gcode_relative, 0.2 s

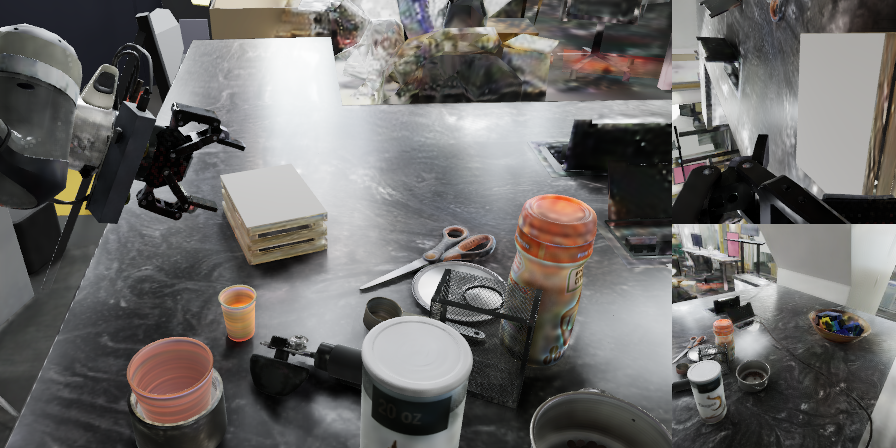R 394 502 93, 87 12 -47, -47 -6 -88, 90. Camera 353 -280 494, 20 83 -52, 97 -23 0

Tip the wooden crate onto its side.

G91 G1 X0.0 Y0.4 Z-0.4 A-0.1 B0.0 C0.0 S89.6
